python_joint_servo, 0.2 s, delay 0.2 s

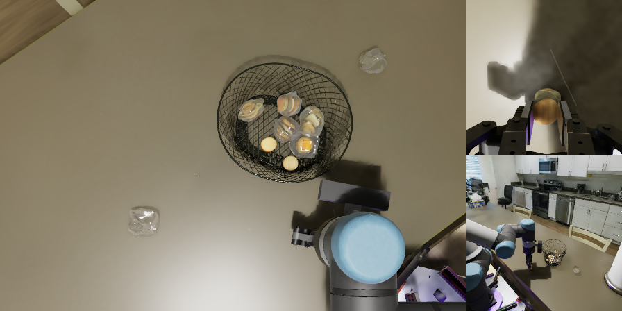R joints -215 -109 141 -122 -90 10, 314 -58 40, 0 0 -100, -71 -71 1, 22. Camera 412 60 1004, 10 -7 -99, -57 -82 0
arm.servo_j([-3.751, -1.910, 2.465, -2.123, -1.575, 0.175])
arm.gripper.move(0.022)

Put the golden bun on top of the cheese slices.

arm.servo_j([-3.751, -1.908, 2.465, -2.124, -1.575, 0.175])
arm.gripper.move(0.038)
